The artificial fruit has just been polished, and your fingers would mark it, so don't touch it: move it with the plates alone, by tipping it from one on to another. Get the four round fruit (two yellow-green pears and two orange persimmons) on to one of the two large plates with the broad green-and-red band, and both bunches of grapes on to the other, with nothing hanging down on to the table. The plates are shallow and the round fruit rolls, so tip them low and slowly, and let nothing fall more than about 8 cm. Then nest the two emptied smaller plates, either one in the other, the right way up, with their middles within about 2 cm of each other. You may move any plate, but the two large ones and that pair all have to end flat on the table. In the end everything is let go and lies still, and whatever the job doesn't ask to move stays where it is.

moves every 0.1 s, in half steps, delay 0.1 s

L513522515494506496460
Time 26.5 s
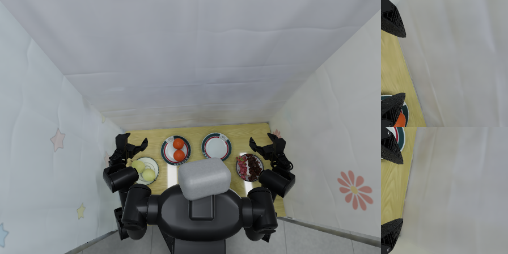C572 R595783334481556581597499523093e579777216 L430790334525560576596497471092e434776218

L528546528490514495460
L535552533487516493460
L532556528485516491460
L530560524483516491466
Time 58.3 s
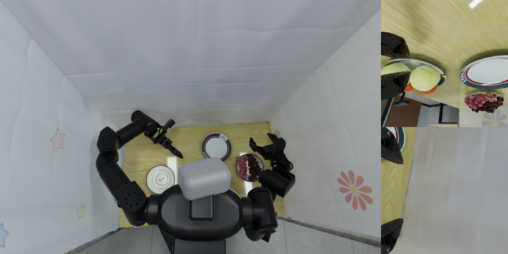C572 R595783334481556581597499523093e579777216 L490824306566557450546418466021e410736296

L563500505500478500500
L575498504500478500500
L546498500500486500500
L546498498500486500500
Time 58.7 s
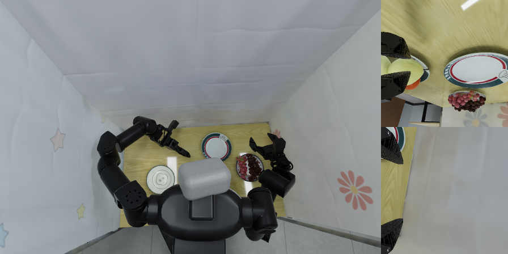C572 R595783334481556581597499523093e579777216 L502824307572557460550418473021e410741292

L560500503500480500500
L572500498500478500500
L546500494500486500500e500528480
L545500490500488498500e502530476
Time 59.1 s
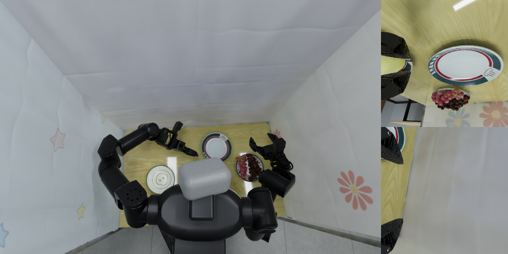C572 R595783334481556581597499523093e579777216 L514824308576558471554418480021e410746289

L562500497500480500500
L577498490500478500500
L549498488500488498500
L547498484498488498500
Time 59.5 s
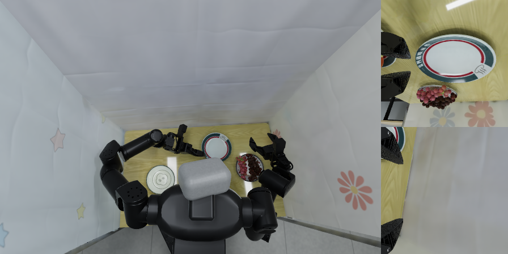C572 R595783334481556581597499523093e579777216 L525824308579558482557419487021e411751285

L562502491500482500500
L576498474500482498500
L548498478498488498500
L546498474498490498500e518534475
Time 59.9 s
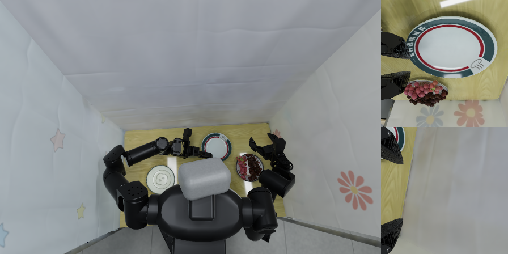C572 R595783334481556581597499523093e579777216 L537825306581558492558419494021e414756281

L559502481500486502500
L575498464498484498500
L550496474500490498500
L544500467500494498500
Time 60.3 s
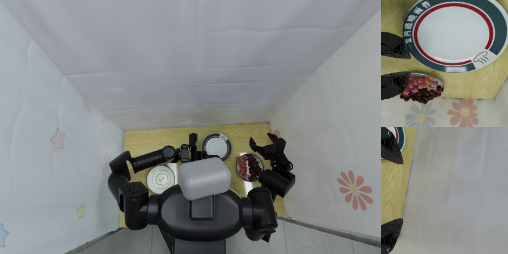C572 R595783334481556581597499523093e579777216 L549826302581559501559419500021e419764275

L554504470500490500500
L565502453498492498500
L545500462
L534500469498496500500e526524474
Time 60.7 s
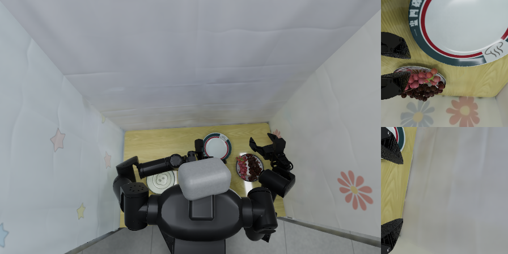C572 R595783334481556581597499523093e579777216 L557826298581559506559419503021e424769271

L530502478e526522472
L532498471
L525500482500498500500
L517504487
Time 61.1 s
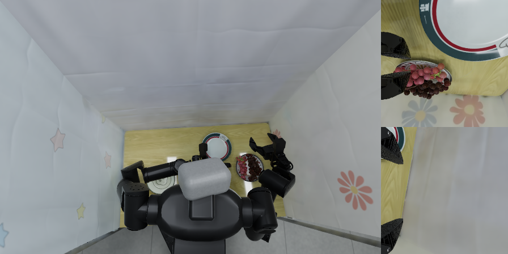C572 R595783334481556581597499523093e579777216 L563827294580559508559419505021e429772267

L515502483498498500500
L511504487
L511504487
L509502489
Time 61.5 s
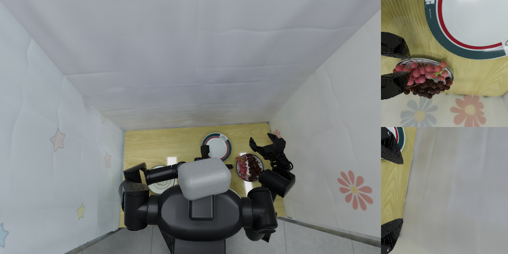C572 R595783334481556581597499523093e579777216 L566827291580559509559419506021e431774266

L507502491500498500500
L509504491
L507502489
L504500494
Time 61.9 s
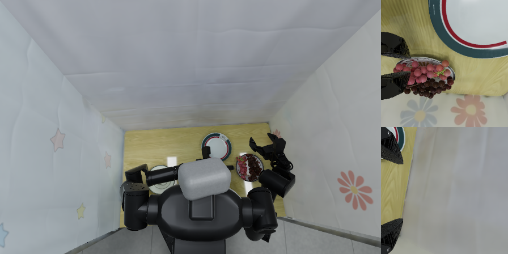C572 R595783334481556581597499523093e579777216 L568827290580559510558419506021e433775265

hold
hold
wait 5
L504516500500500500489
L508528501500500500489
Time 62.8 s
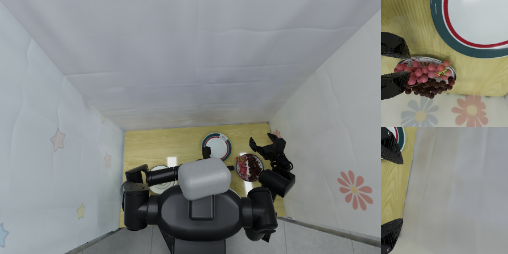C572 R595783334481556581597499523093e579777216 L569828290581558510558419506019e433775265

L504526500500500502491
L506522500
L508520499
L506522502
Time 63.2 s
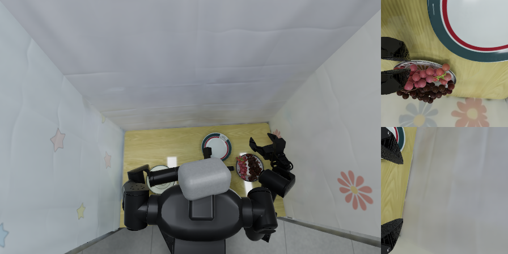C572 R595783334481556581597499523093e579777216 L570832290580559510559419506010e436775265

L504518502
L502512500
L504510502
L506510502
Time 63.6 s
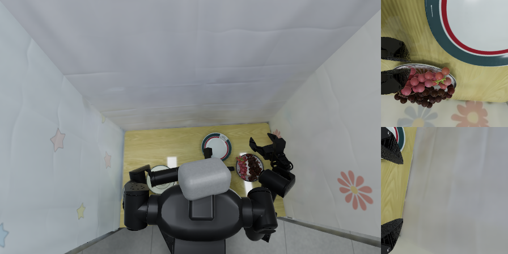C572 R595783334481556581597499523093e579777216 L571835290580559510559419506010e437776265

L506510502
L506510502
L504508502
L502504502
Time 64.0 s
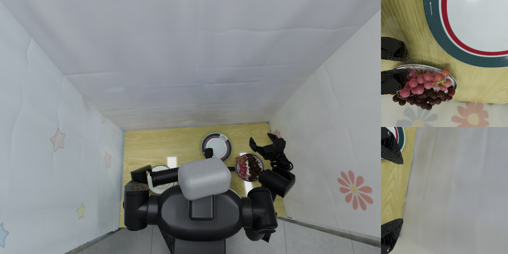C572 R595783334481556581597499523093e579777216 L572836290580559510559419506010e439776265

hold
hold
L498502504
L498502504
hold
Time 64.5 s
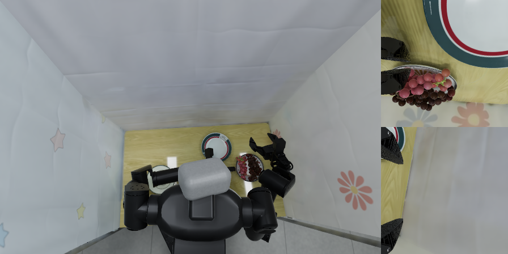C572 R595783334481556581597499523093e579777216 L573837290580559510559419506010e439776265

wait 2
L506504502
L514508501
L516508501
L516508501
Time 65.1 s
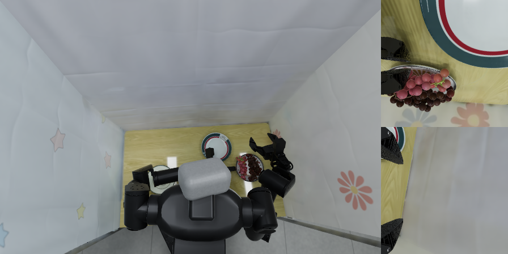C572 R595783334481556581597499523093e579777216 L574838290580559510559419506010e441776265

L514508503
L514506501
L510506501
L510504499
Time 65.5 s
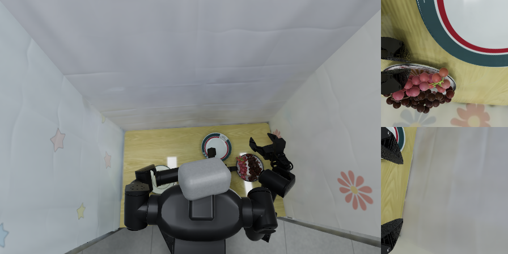C572 R595783334481556581597499523093e579777216 L577839291580559510559419506010e444777265

L508504499
L508504499
L504504502500500500490
L500500500500500500490
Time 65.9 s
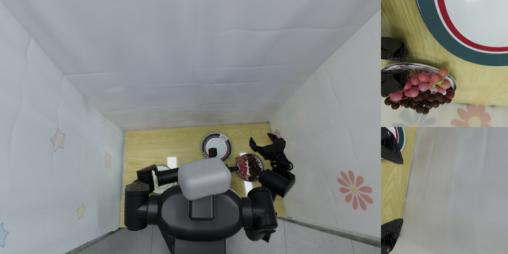C572 R595783334481556581597499523093e579777216 L579840291580559510559419506008e446777266

L500500500500500500494
hold
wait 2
L500496500
L500492500
